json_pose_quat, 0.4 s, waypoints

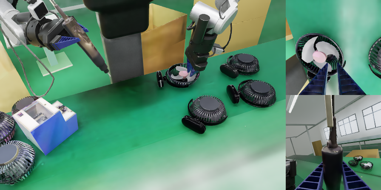R 339 -204 409, 77 56 30, 63 -74 -23, 37. L 243 204 80, -23 -1 -97, 97 -3 -23, 23. Camera 933 -214 700, -70 20 -68, 33 94 -6
{"right": {"position": [0.339, -0.204, 0.409], "rotation": [0.341, -0.580, -0.114, -0.731], "gripper": 0.037}, "left": {"position": [0.243, 0.204, 0.080], "rotation": [0.076, -0.713, -0.692, 0.086], "gripper": 0.023}}

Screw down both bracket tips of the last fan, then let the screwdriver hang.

{"right": {"gripper": 0.000}, "left": {"position": [0.264, 0.206, 0.081], "rotation": [0.097, -0.685, -0.714, 0.104], "gripper": 0.021}}
